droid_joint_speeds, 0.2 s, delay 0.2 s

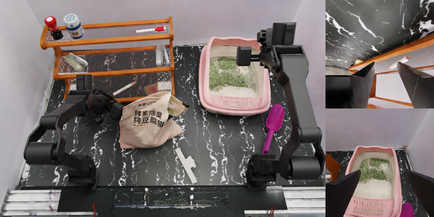R joints -1 69 74 -44 0 0, 353 -313 291, 78 -2 -62, -2 -100 0, 86. L joints -1 78 36 -13 25 -152, 315 225 68, 51 -43 -74, 62 78 -3, 41. Camera -270 -11 951, 53 4 -85, 0 -100 -4

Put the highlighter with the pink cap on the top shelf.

[0.00, 0.00, 0.00, 0.00, 0.00, 0.00, 0.00, 0.02, 0.25, 0.16, 0.08, 0.02, -0.16, 0.57]
